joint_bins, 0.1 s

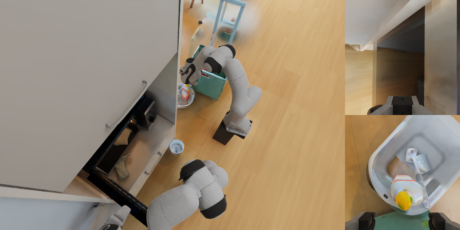R joints -14 44 -4 -120 11 164 -61, 517 -486 300, 0 1 -100, 98 -21 -1, 58. L joints 3 -5 59 -115 -12 82 107, 246 655 726, 0 -56 -83, -1 -83 56, 0. Camera 74 488 1789, 23 -36 -90, -85 -53 0

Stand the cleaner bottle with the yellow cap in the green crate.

127 134 129 132 128 131 128 191 128 129 128 128 128 129 129 0
